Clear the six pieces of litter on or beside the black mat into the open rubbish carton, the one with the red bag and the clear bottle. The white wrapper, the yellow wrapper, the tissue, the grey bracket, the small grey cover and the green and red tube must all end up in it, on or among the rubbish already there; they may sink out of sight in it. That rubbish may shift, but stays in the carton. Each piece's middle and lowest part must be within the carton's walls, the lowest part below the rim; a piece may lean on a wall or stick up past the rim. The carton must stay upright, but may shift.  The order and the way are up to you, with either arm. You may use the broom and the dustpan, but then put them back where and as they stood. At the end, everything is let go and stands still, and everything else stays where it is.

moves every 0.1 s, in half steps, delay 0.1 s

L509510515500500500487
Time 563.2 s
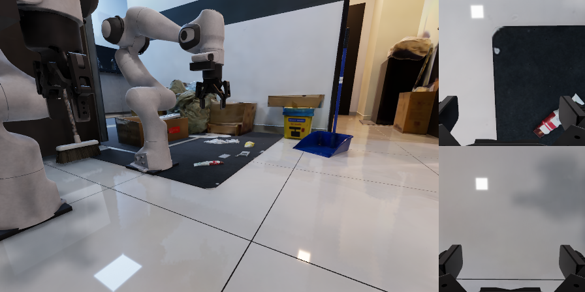C514 R432511338500600500413500550085e328428396 L494512443498600500415499553085e393428504

L517520531500500500487
L528534552500500500490
L538548572
L540558582
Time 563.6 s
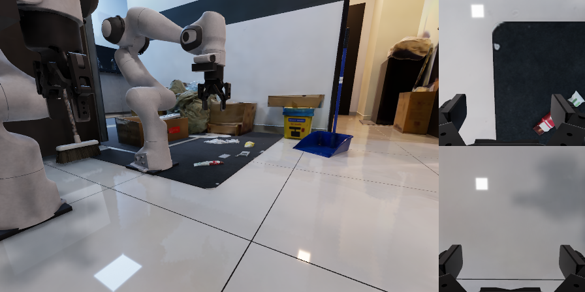C514 R432511338500600500413500550085e328428396 L496513447499600500415499552071e393427504

L538564585
L534564584
L532564583
L529562583
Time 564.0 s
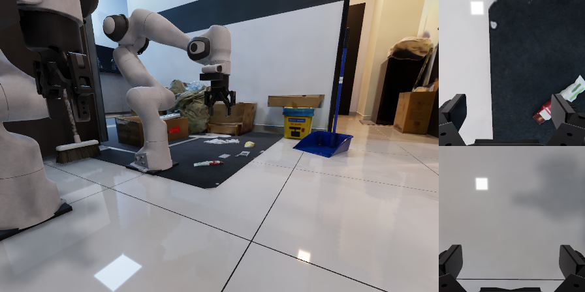C514 R432511338500600500413500550085e328428396 L501520459498600500414499551071e395427503

L528562585
L525562585
L524562587501506498500
L520564586
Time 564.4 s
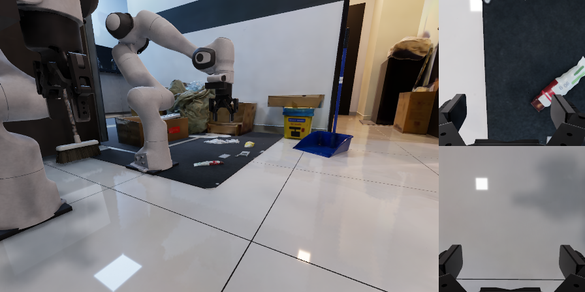C514 R432511338500600500413500550085e328428396 L506527472499600500414499552071e397425502

L517564586
L514564587
L513562588
L510562589
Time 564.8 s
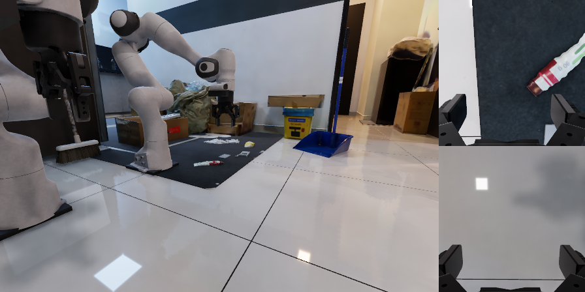C514 R432511338500600500413500550085e328428396 L508534484499600499415500552071e400424500

L509562590
L507564589
L504564589
L500564588
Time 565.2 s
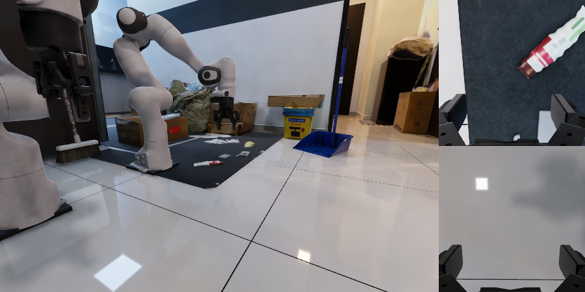C514 R432511338500600500413500550085e328428396 L510542497500600499415500552071e405423500

L497564589
L496564590
L493564591
L493566591
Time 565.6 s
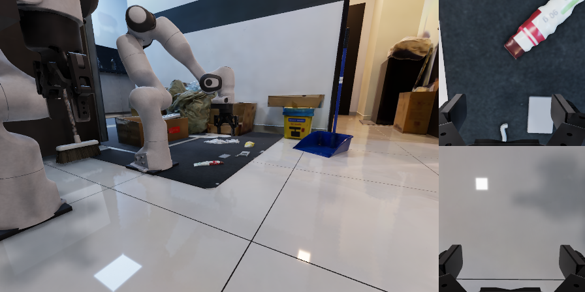C514 R432511338500600500413500550085e328428396 L510549509500600499415500552071e412421499

L492566589503506500500
L491570587503506500500
L491574584
L494558561
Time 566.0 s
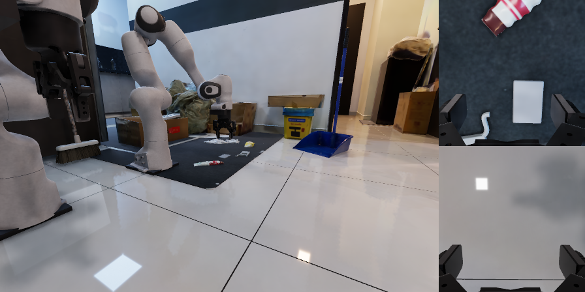C514 R432511338500600500413500550085e328428396 L508557522501600499415502553071e420421499

L495558549
L501554538
L502554534
L501548531
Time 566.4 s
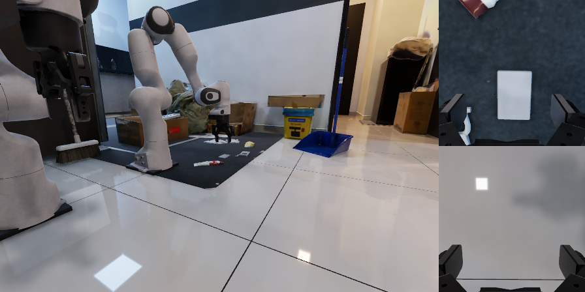C514 R432511338500600500413500550085e328428396 L507564528501600498415502553071e429421498

L502544527505502504500
L503540522505502504500
L503536520
L502532517
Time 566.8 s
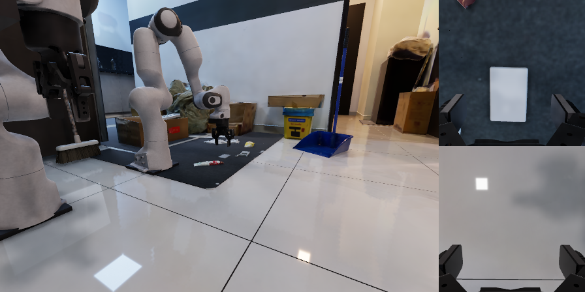C514 R432511338500600500413500550085e328428396 L506569531501600498415502553071e438421497

L501530516
L502530514
L500530513
L503526510
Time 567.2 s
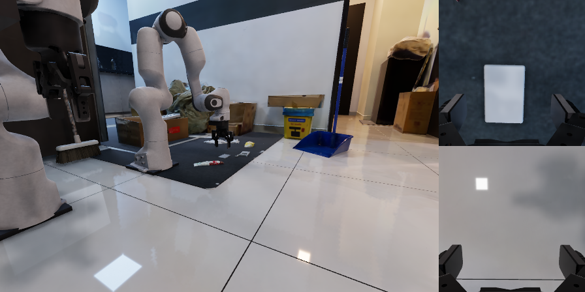C514 R432511338500600500413500550085e328428396 L506572533501600498415502553071e443422495

L501520508
L502514507
L502510507
L502508504
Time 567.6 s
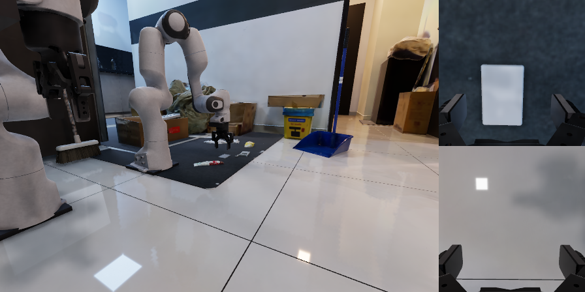C514 R432511338500600500413500550085e328428396 L506574533500600499415501553071e447423494

L502508504
L500508503
L500506503
L500504503
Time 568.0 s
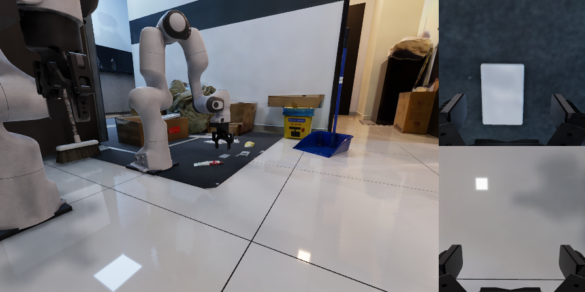C514 R432511338500600500413500550085e328428396 L506575533500600499416500554071e448424493

hold
hold
hold
hold
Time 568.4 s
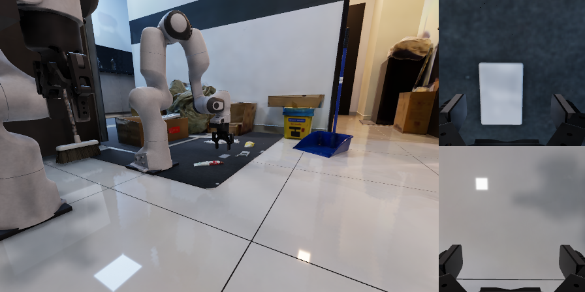C514 R432511338500600500413500550085e328428396 L506575534499600500416499554071e449424493

hold
L503502500
L506508502
L508508503
L508512506
L509516507
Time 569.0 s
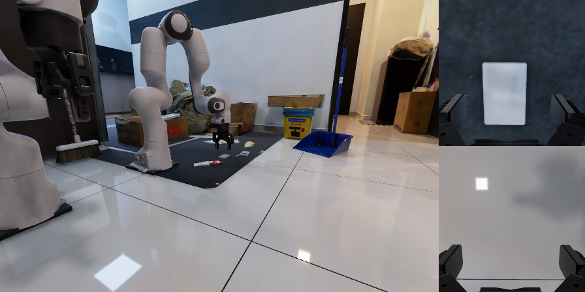C514 R432511338500600500413500550085e328428396 L507576533500600499416501554071e450424492

L508514506
L507516508
L507518508
L507516508
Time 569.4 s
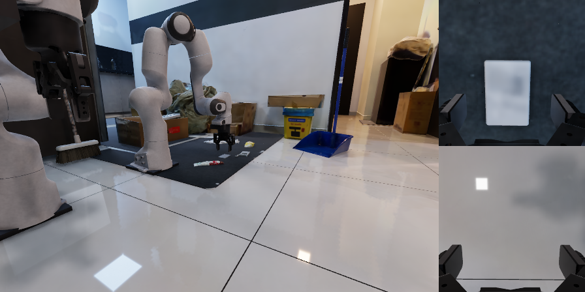C514 R432511338500600500413500550085e328428396 L508578534500600499416501554071e454425491

L507518508
L505518506
L505516506
L504518505
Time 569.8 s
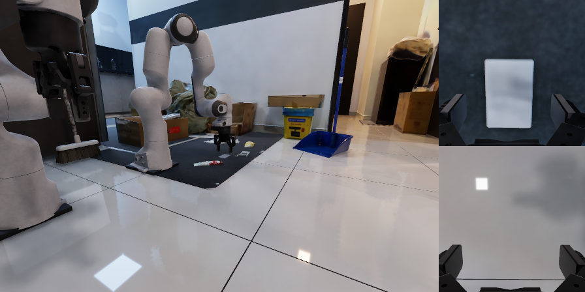C514 R432511338500600500413500550085e328428396 L509580534500600499416500554071e457427491

L504518505
L502516504
L501516506
L502518507
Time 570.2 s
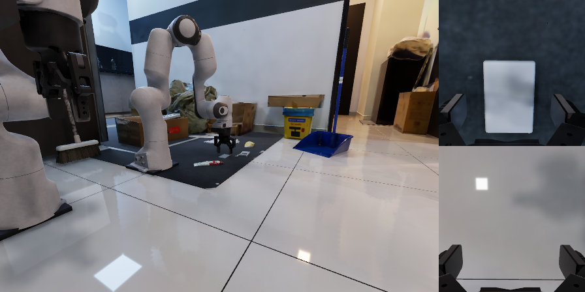C514 R432511338500600500413500550085e328428396 L509582534500600499416500554071e460428491

L504514505
L504516505
L504518505
L504516505
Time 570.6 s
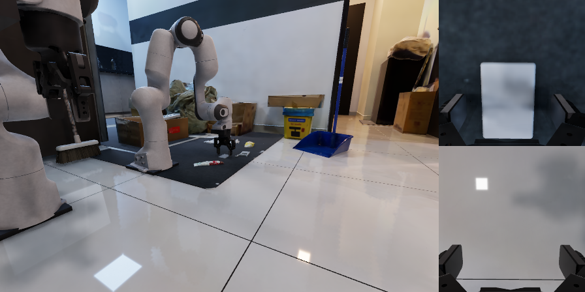C514 R432511338500600500413500550085e328428396 L509585534500600499416500554071e462430491

L504512505
L504510505
L506506505
L506506505
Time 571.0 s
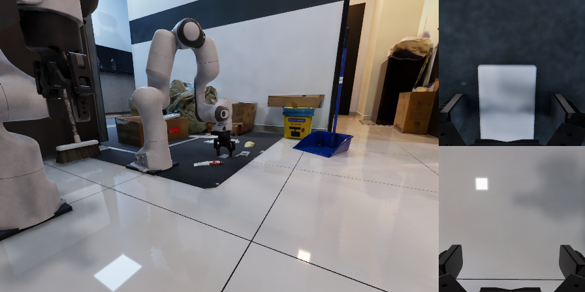C514 R432511338500600500413500550085e328428396 L509587534499600500416500554071e464431491

L505506506
L504506505
L500500500
hold
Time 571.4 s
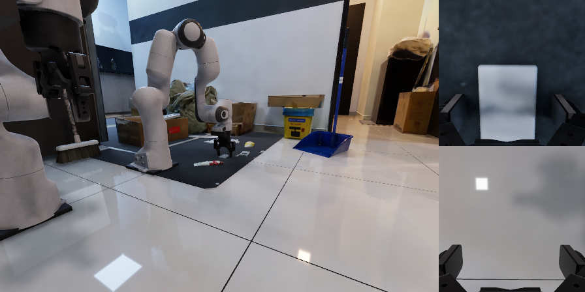C514 R432511338500600500413500550085e328428396 L509587534500600499416500554072e465431491

L500498500
L498496499
L498494499
L497492498
L497490498
L497490498
L498484499
L500478500
L498478499
L498480496
L498482493
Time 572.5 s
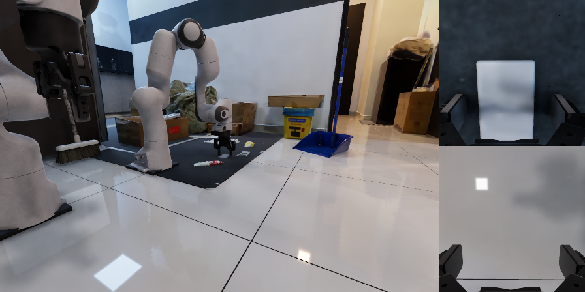C514 R432511338500600500413500550085e328428396 L509586535500600500417500555072e465431491

L496486492
L495486491
L495486491
L494488488
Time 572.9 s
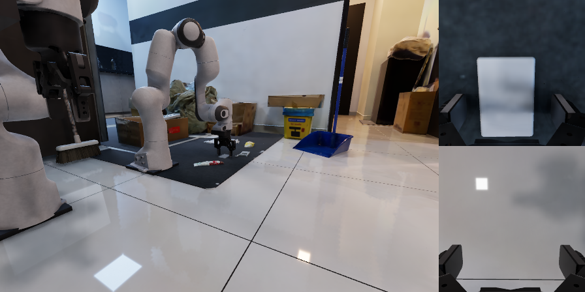C514 R432511338500600500413500550085e328428396 L510586535500600501416499555072e464430491

L494490488
L496494492
L497498498
hold
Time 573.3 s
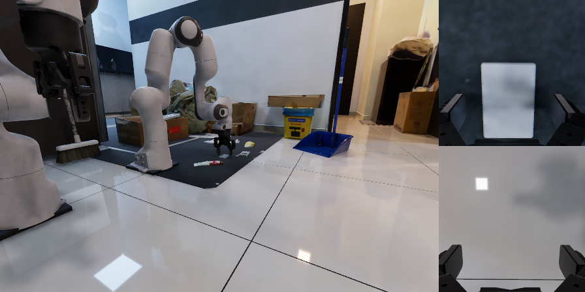C514 R432511338500600500413500550085e328428396 L509584534500600500416500554072e462429491

hold
L500504503
L500504503
L500504503
L500504503
L500504503
L500504503
L500504503
L500504503
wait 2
L503500502
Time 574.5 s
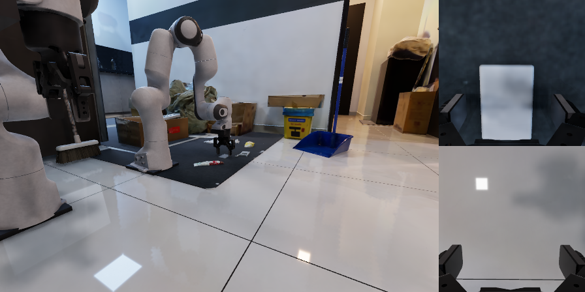C514 R432511338500600500413500550085e328428396 L508584534499600500416500554072e462429491

L504500501
L506500502
L506500502
L503500502
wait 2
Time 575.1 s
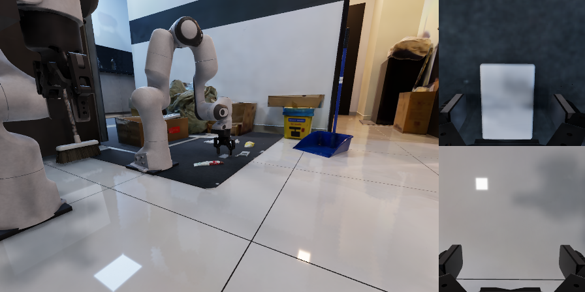C514 R432511338500600500413500550085e328428396 L509584534500600500416500554072e462429491

L503502502
L505506504
L505506504
L503504502
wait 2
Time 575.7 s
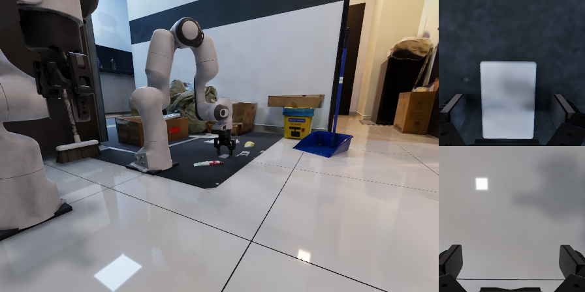C514 R432511338500600500413500550085e328428396 L509585534499600500416499554072e463430491

hold
hold
L500500500500498497500
L500502500
hold
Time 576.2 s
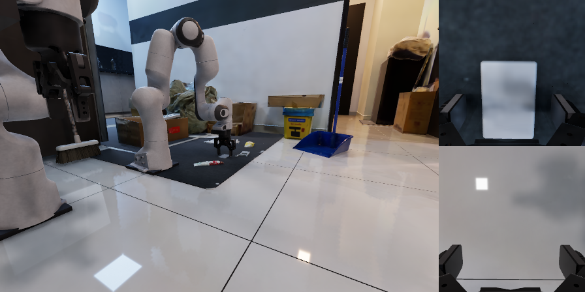C514 R432511338500600500413500550085e328428396 L509585534500600499416500554072e463430491

hold
hold
hold
L500500500501500498460
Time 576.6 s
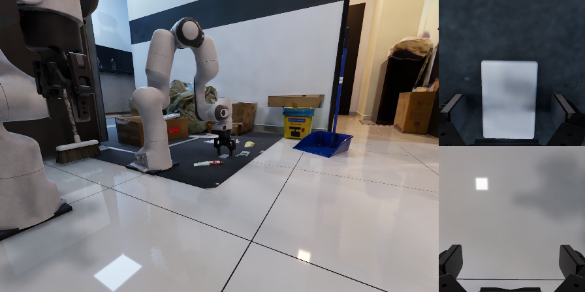C514 R432511338500600500413500550085e328428396 L510585534500600500415501553072e463430491

L498500499500500500460
L498500499500500500460
L498500499500500500460
L498500499500500500460
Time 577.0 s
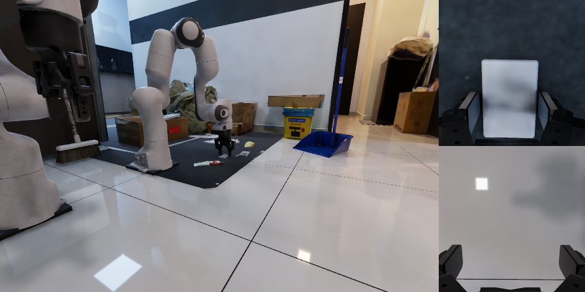C514 R432511338500600500413500550085e328428396 L510585535501600500415501553047e463430491

L498500499500500500460
L498500499500500500460
L497500498500500500460
L498500499
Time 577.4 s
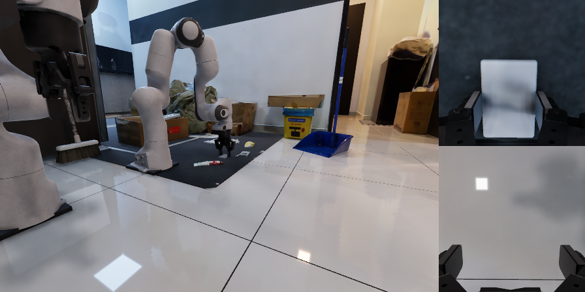C514 R432511338500600500413500550085e328428396 L510585535501600500415501553044e463430491

L497500498
L498500499
L498500499
L498488499
L498476499
L498454499
L498432496
L499402489
L496382482494496498490
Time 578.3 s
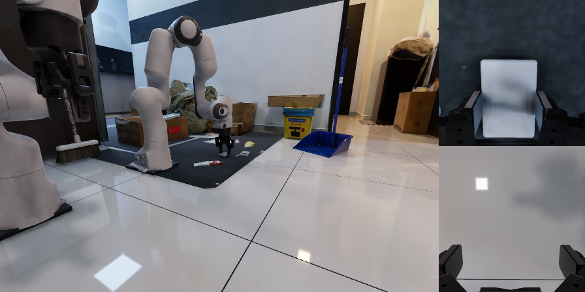C514 R432511338500600500413500550085e328428396 L510581537500600503417498555044e459428491

L494400475491494498490
L491428473490494497490
L487460475491494498490
L486482479494494501490
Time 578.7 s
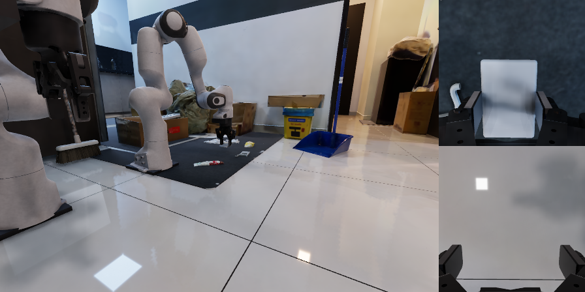C514 R432511338500600500413500550085e328428396 L511568537502600502417500555044e443422495

L486494482498496503490
L487498487496496505490
L490498490498496503490
L492496491498496503490
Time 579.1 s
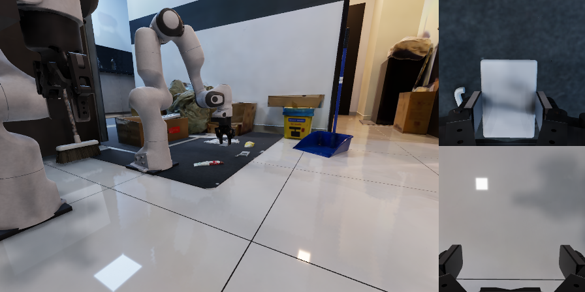C514 R432511338500600500413500550085e328428396 L510567535502600501416501555044e439422496

L493494492
L496494495
L497496498
hold
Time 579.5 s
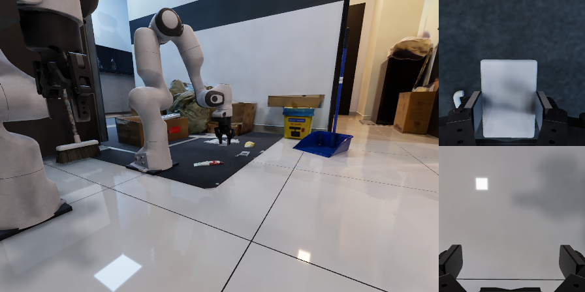C514 R432511338500600500413500550085e328428396 L510567534501600500416501554044e438422497

hold
hold
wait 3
L498488522
L494474544502498501490
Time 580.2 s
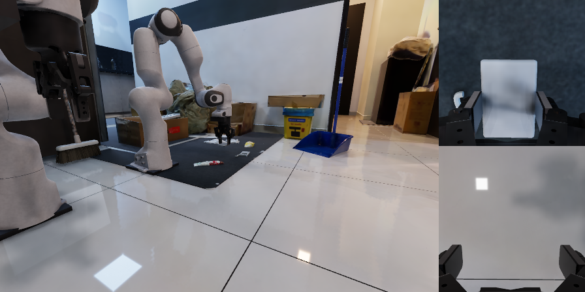C514 R432511338500600500413500550085e328428396 L509566534501600500415501553044e437421497

L487454573500490500490
L484436596500484500490
L477420618498476499490
L470408631500472497490
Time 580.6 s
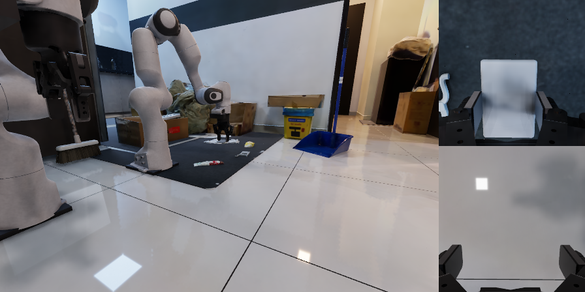C514 R432511338500600500413500550085e328428396 L507562543500600500413500550044e432421499

L462404635500470497490
L454402634501470498490
L450402630500470500490
L447402628500470500490
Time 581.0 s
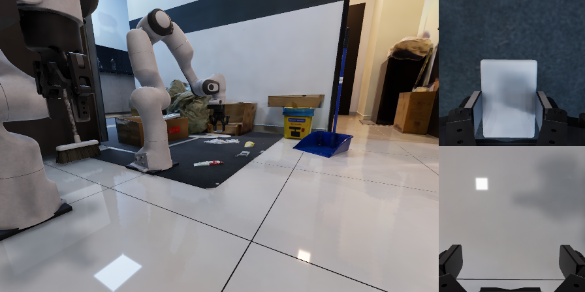C514 R432511338500600500413500550085e328428396 L501549563501600500407501536044e423421502

L452414612500474500490
L455424597502478501490
L458438584502480501490
L459446579500482503490
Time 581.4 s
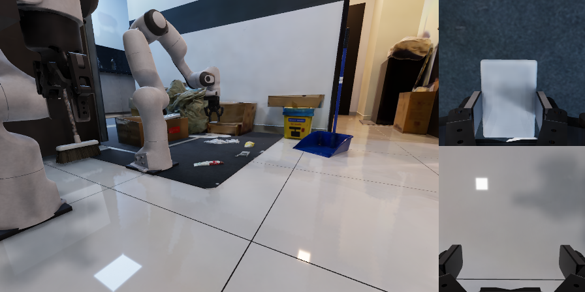C514 R432511338500600500413500550085e328428396 L493537579501600500403501523044e417422503

L455454581500480503490
L451458583500480503490
L448466586500480503490
L447474585499480502490
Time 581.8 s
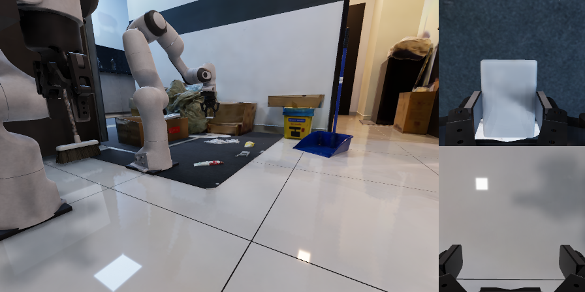C514 R432511338500600500413500550085e328428396 L485531590501600500401501513044e416422503

L446482587499480502490
L443488587500482503490
L440492588500482503490
L438496586501484506490
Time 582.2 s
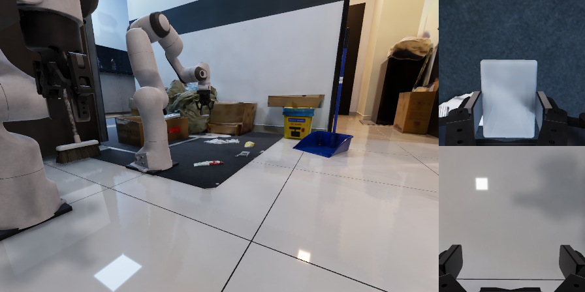C514 R432511338500600500413500550085e328428396 L476528601502600500400502501044e420422504

L436496587501484506490
L434496585501484506490
L431498586502484507490
L430498585502484507490
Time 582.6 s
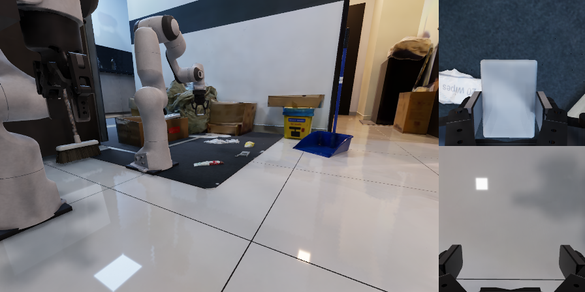C514 R432511338500600500413500550085e328428396 L467528611503600500401503489044e429422505

L426500582501484508490
L425502581499484507490
L427504578499484504490
L428506576499486504490
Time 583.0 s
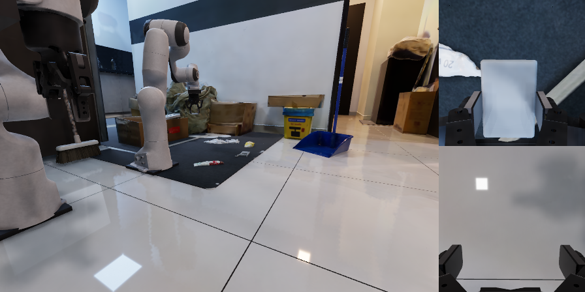C514 R432511338500600500413500550085e328428396 L455527621502600501402502478044e440424508

L428506573499486504490
L428508573499486504490
L427508572499486502490
L427510572499486502490
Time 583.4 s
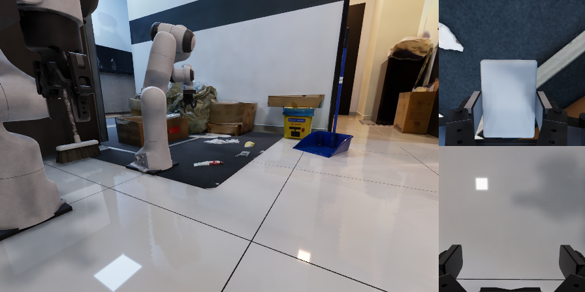C514 R432511338500600500413500550085e328428396 L442526629501600501405501468044e446428514

L425510568499486502490
L425510568499486502490
L424512565498486499490
L423512564498486499490
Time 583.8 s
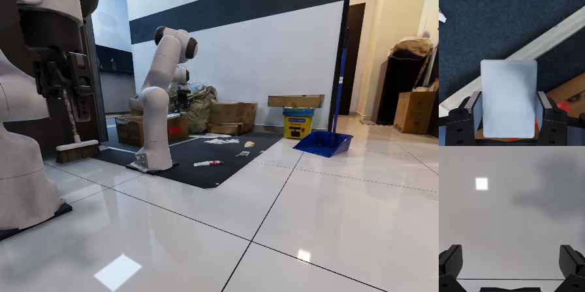C514 R432511338500600500413500550085e328428396 L430526637500600501410500457044e448432521

L421514563498486499490
L420514562498486499490
L420514562498486499490
L418514560498486499490
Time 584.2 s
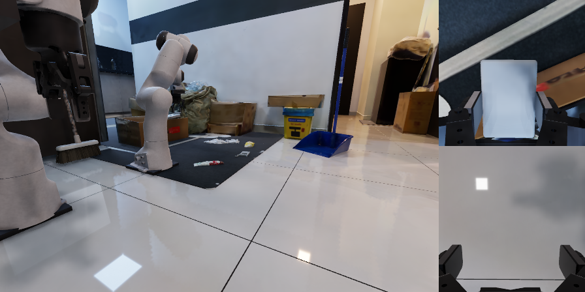C514 R432511338500600500413500550085e328428396 L416526643499600501415500448044e447436529

L418514558498484499490
L418516558500484497490
L417516555500484497490
L416516554500482497490
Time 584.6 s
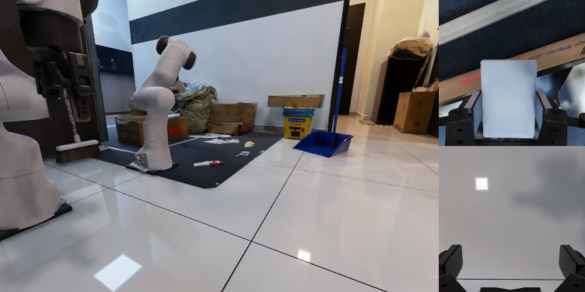C514 R432511338500600500413500550085e328428396 L403526648499600500420499440044e444441537

L415516551500482497490
L414516550500480497490
L415518548500480497490
L413520547500480497490
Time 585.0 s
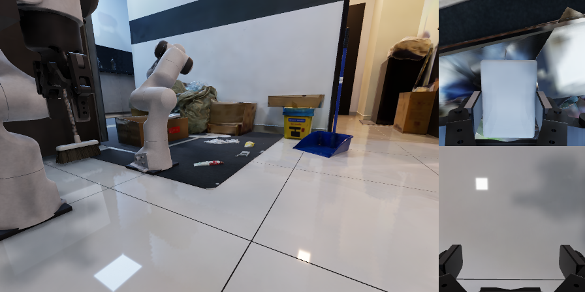C514 R432511338500600500413500550085e328428396 L388526652499600500427499432044e439446543

L416532544500484497490
L417544542500488497490
L431568537501494496490
L443586534
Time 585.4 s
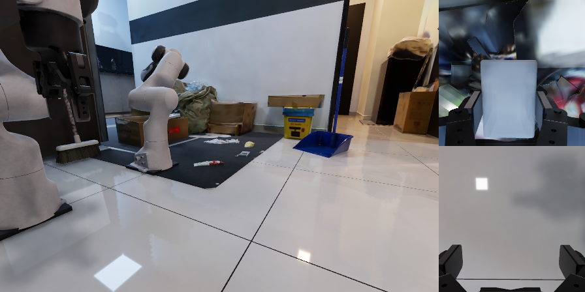C514 R432511338500600500413500550085e328428396 L375528655498600500433499425044e432451549

L464602530
L478610531
L490614530504506498490
L494616528504508498490
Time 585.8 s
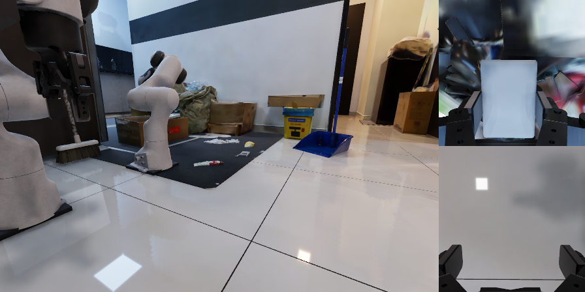C514 R432511338500600500413500550085e328428396 L369540656499600498436498423044e429457554

L496588525505508496490
L494582521505506496490
L494574518506506495490
L494570518506506495490
